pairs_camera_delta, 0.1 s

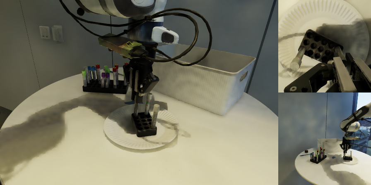R -6 15 561, -11 90 42, -62 -39 68, 17. Camera 346, 3 -90 -44

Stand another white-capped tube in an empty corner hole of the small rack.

position x=+1 y=-1 z=+2 rotation rx=-0.2 ry=-0.1 rz=+0.1 grip=-16
